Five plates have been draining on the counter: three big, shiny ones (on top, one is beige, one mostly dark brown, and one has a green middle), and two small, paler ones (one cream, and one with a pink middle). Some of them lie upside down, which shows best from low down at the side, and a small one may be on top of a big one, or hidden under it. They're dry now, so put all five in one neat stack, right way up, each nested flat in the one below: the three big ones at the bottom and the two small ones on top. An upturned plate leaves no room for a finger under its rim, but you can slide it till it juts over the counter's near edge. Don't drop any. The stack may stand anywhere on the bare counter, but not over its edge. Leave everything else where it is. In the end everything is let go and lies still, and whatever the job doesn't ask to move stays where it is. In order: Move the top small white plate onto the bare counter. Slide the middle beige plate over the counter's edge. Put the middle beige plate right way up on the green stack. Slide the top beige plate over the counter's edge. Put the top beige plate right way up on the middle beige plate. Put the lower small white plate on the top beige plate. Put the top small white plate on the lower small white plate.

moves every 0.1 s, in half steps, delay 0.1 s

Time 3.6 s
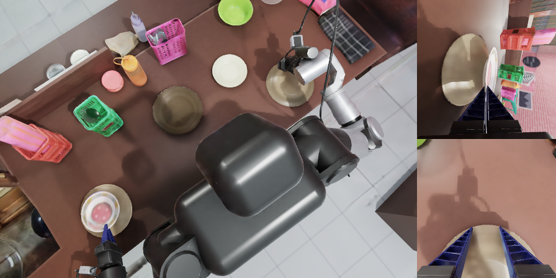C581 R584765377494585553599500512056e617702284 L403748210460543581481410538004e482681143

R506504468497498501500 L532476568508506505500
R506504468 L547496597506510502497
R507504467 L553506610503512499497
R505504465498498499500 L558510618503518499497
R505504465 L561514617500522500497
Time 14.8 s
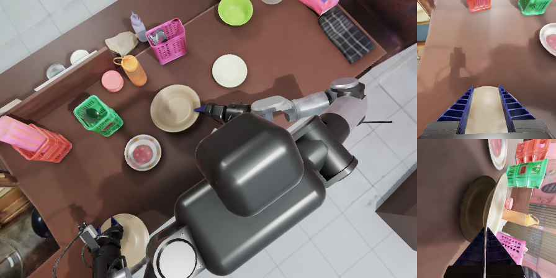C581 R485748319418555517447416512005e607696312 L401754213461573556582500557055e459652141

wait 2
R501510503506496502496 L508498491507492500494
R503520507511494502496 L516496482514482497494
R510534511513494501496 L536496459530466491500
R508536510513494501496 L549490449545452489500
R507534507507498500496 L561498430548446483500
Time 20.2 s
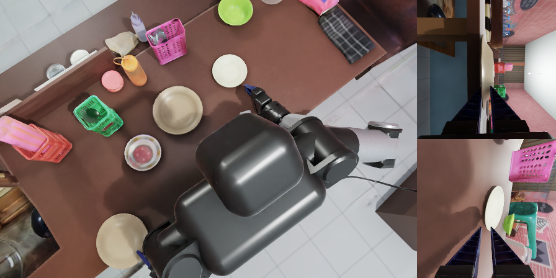C581 R537757347448551568469414541020e626691277 L430762184414505550495400502019e496693152

L498486499501500503490
L497470501501500506490
L492432505505500510490
L487404509509502515485
L490402534492514523490
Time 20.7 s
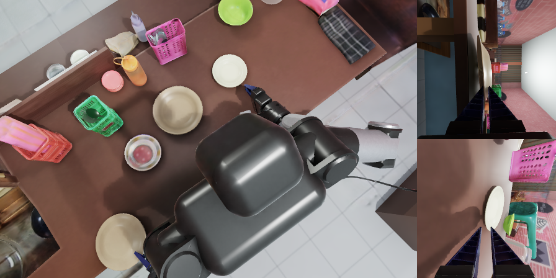C581 R537757347448551568469414541020e626691277 L429753184414500550500400500009e498689150

L496412559475524532494
L503434588458534540496e504458486
L504450605447542547495e495462485
L505456608451546551495
L507456609455548556495
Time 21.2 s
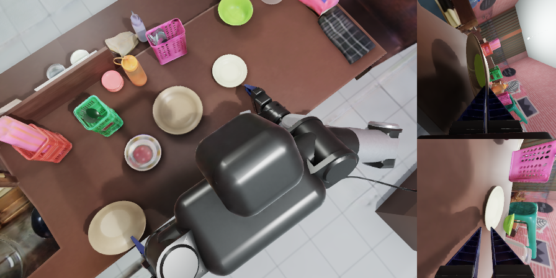C581 R537757347448551568469414541020e626691277 L430738204433497574535411528006e497677145

L507458609459546561495
L505456608464546565495
L508462607469548568495
L511466609472548570495
L513474606475546572495e423506494
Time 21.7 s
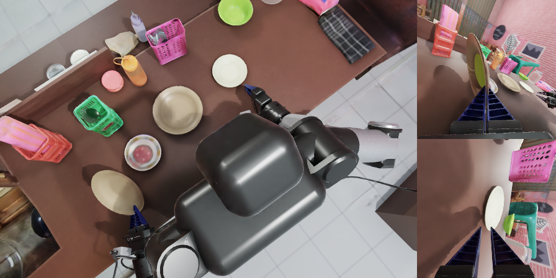C581 R537757347448551568469414541020e626691277 L433731232471502596587458527005e485675142

L516478605480548573495e413508499
L520488606483548572495
L520492603488548575496
L523498602492548576496
L525506602495548575496
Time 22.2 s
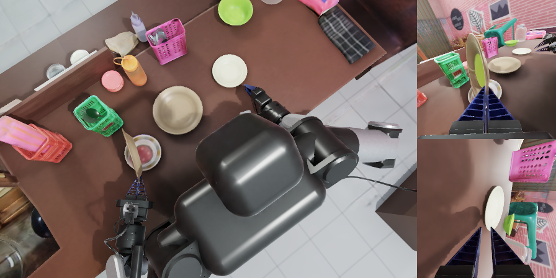C581 R537757347448551568469414541020e626691277 L439731258510515598596523487005e461678144

L529512599498550574496
L529516599500550574496e368504577
L529518597504552571496e370500595
L530522595505554570496
L527520598511556569496
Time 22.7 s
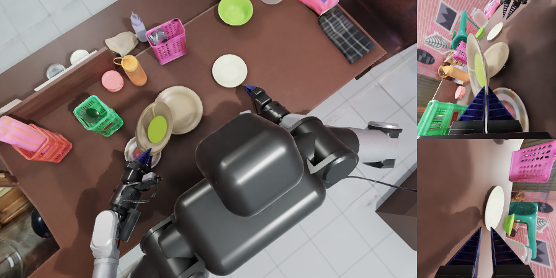C581 R537757347448551568469414541020e626691277 L447739282538535586547573450005e430681163

L527518598515558566496
L527518595516558560496
L527516595518558557496
L518506576516542541496
L511498554512528526496
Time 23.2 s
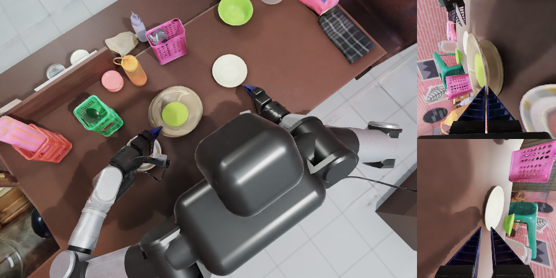C581 R537757347448551568469414541020e626691277 L455747303554553566475584452005e413684192

L505496529509514513496
L502488520507502504496
L500488512e497494505
L501486513
L503486514
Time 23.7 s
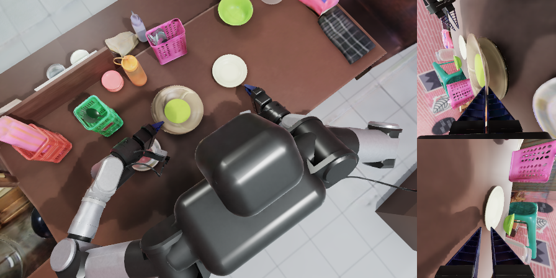C581 R537757347448551568469414541020e626691277 L455748307555556562465583457005e412685199

L503486514
L503490507
L502494504
L498496503
L498498503
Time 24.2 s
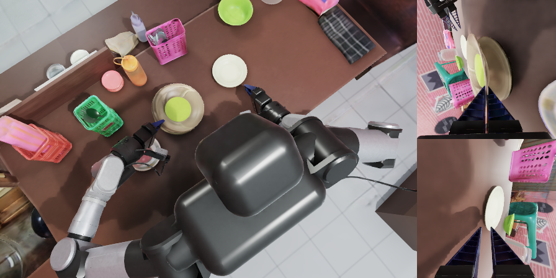C581 R537757347448551568469414541020e626691277 L456747308555555563464584459005e412685200

hold
hold
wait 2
R491508511 L500510500499498497496
R483518523 L500520500497496493496
R474520533 L498530499496496491496
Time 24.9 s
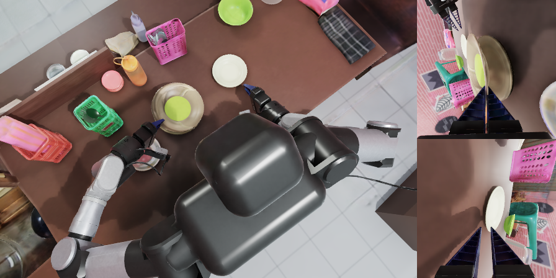C581 R536758348448552568468414541020e625692278 L456748309555554564466584458005e413686200

R472518537 L496532500498496492496
R473512535 L497528498
R476508530 L499522497
R486504517 L501510498500500500515
R495500504 L499504497498500499516
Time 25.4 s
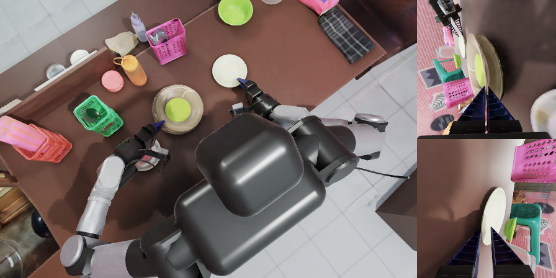C581 R530762356448551568469414541020e621698285 L456754309556552565470585457007e415690200

R498500499497500501480 L499504497490500508511
R498500499499500502480 L499508497480500516500
R497496501502500501492 L502500497483504515500
R500500500500502500494 L501500491487504513500
R503486499503500502494 L482492472492502509500
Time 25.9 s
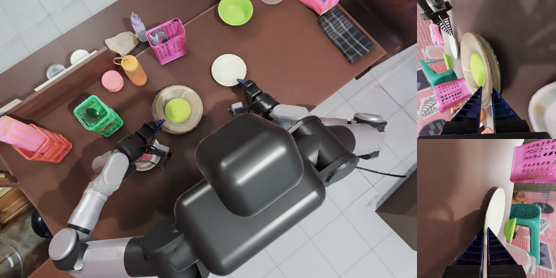C581 R530762356448551568469414541007e621698285 L455755308550564558463577447020e411682204

R501474498506500506494 L467480455
R494446494514494511495 L453476437500498500500
R489426488518488516500 L449476424501496498500
R460438477511464512500 L448492400510486495500
R431456468507442507500 L451502388519480493500
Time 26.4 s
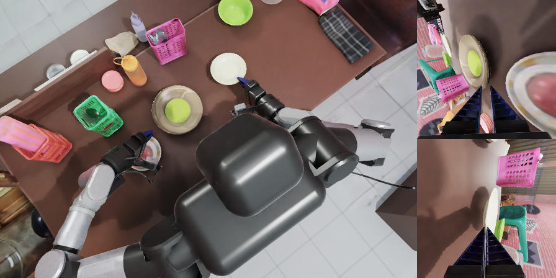C581 R527751353438540567473409531004e623695280 L444748295548563561463577449020e411674192

R458474485506464502500 L472514418507484493500
R453484484504460500497 L482516432506472494500
R459490483502466501497 L487512442507472500500
R449484487504456500497 L493526415503464495500
R459490483502466501497 L488512438507470497500
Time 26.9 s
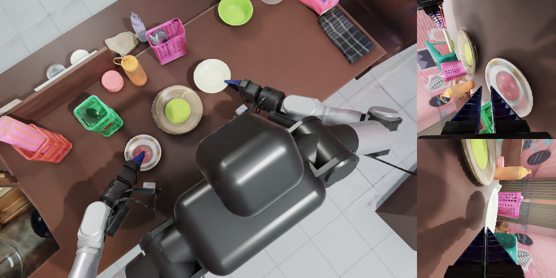C581 R513746346415537537467407517004e624690289 L437750275534555577477584451020e423673167

R448488488506458499497 L493528415502450497500
R419494463502434497497 L490530404503428499500
R404490465502424497497 L504530412500440493500
R405496463502422497497 L503516447499462497500
R408498465504426498497 L501508477500482500500
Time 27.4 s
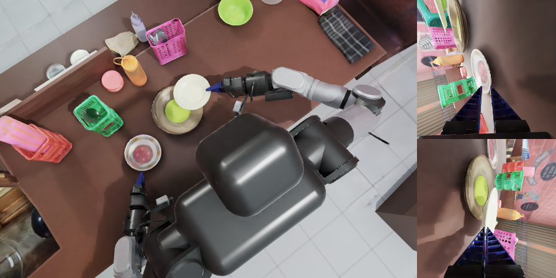C581 R494744336409539487462408496004e612693307 L434756256496552586503586449020e454679146

R412500467504432498497 L505504492
R436500478502452497497e383504568 L504500498
R457500489502470497497e417494542 L504502498
R482504495501486498497 L504502498
R493502500 L504500498
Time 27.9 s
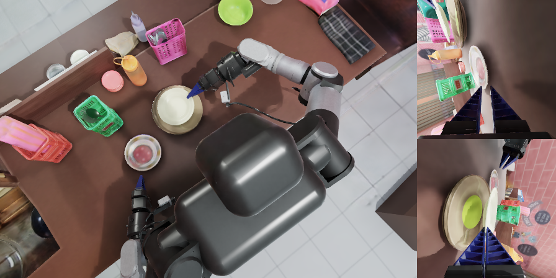C581 R478744330425541448466409477004e586697325 L434757254491551585505586449020e460680144

hold
hold
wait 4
R501512498 L499510513
R501524498503498499497 L497520527
R503534499 L496522540
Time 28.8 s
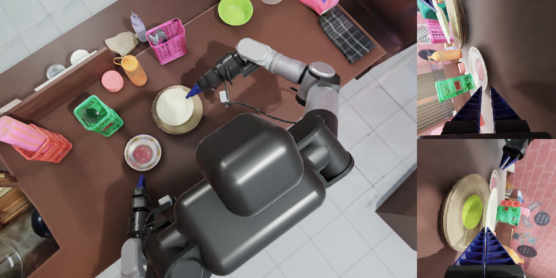C581 R478746329425541448467409476004e584698325 L434758256492552585505586449020e458681145

R503538499502500497497 L495520544
R500532500 L496514543
R500522500 L497512538
R500510500500500500515 L499506521
R500502500500500500515 L498502506
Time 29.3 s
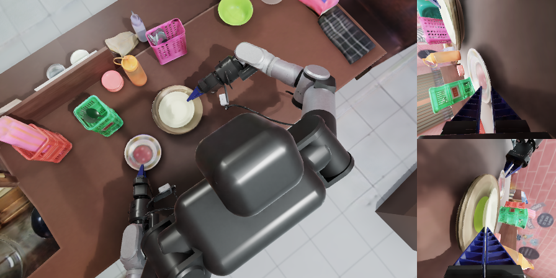C581 R478753329426543448465410475005e582700325 L434762266492551585505586449020e450688151

R500504500508500491511 L498502499500500500480
R502508501514500483500 L498502499500500500480
R503508499519498474500 L498502499500500500493
R503512499522498469500 L498502499500500500494
R507504500518496479500 L499488497504500500494
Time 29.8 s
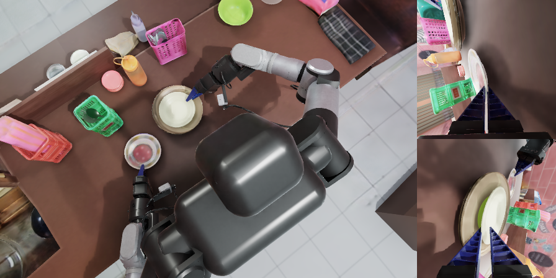C581 R478755330433558454452419467017e583695328 L434762266492551586504586449007e451688151

R513498501510498488500 L499472497509500501494
R535486520504500493500 L505446503518498502495
R551476535 L511424512524496503500
R565470551502504501500 L531436541518490502500
R572470555501510503500 L549454569511484502500
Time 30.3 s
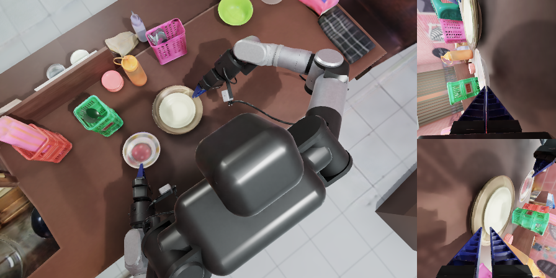C581 R486752335439567457446425461018e588687330 L435751268489540591504592460004e460691149

R582474562497522505540 L570462595507486500500
R585478564495532508540 L577466606506490499497
R567488547497526505528 L581470611504510498497e471582579
R541494529498514503509 L584476610501526498497e440566590
R516494512501506503500 L570480602500540500497
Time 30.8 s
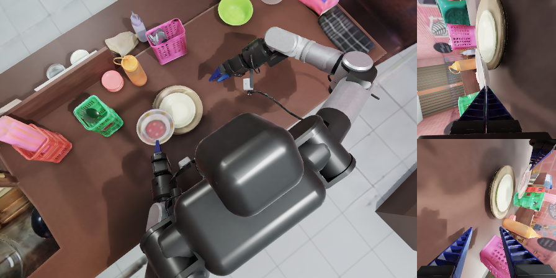C581 R505747348429562468443422474059e603681326 L452745291485538591506592462004e456706163

R507498507e504490500 L569488596497554501497
L541492566498542503497
L526490545500530504497
L513496520501516503497
L504494509
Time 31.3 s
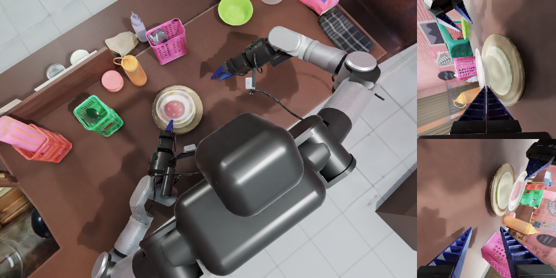C581 R506746350428562470443422475059e605679325 L465743309515541590493591459004e431705184

hold
hold
L502496501
L502496501
hold
hold
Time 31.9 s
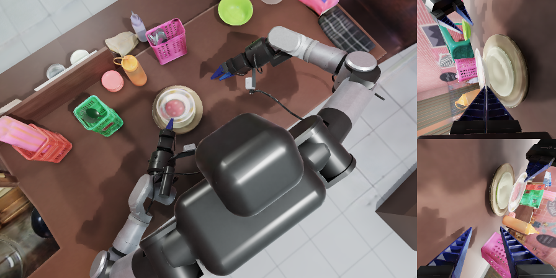C581 R506746349428562470443422475059e605679325 L465743309517541590492591460004e431705185

hold
L500510500
L501522498
L499538497
L501544498499500502497
L501536498e505506503
L501526498e500502504
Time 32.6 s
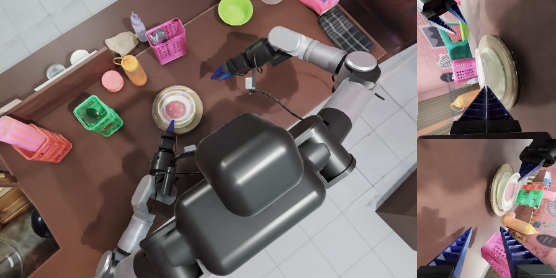C581 R506746349428562470443422475059e605679325 L465750309516540590491592461004e433707184

L500512500499500502514
L500504500498500499513
L500502500487500501509
L500504500476500504500
L503502502467502507500
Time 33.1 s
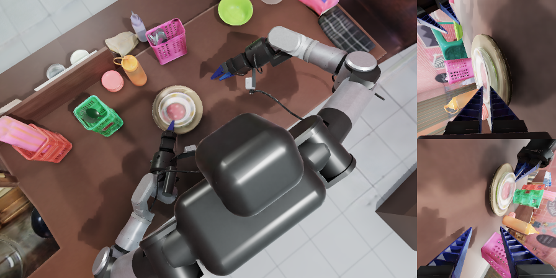C581 R506746349428562470443422475059e605679325 L465753309515547587491588454015e430706188

L504504500461502509500
L502494497474502507500
L500490488486502503500e472468532
L494484461494502501500e474460488
L488472440
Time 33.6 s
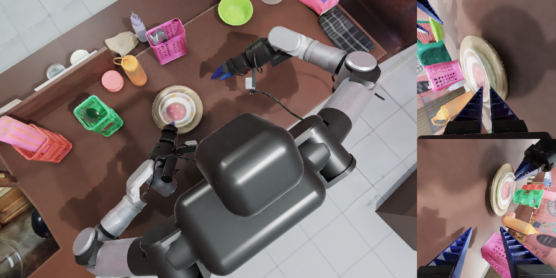C581 R506746349428562470443422475059e605679325 L464753306513566574486575435015e419697200

L479472425500494500500
L467470422501490498500
L443476426505480496540
L423482434508470498540e527456398
L440492450506476499529e528474426
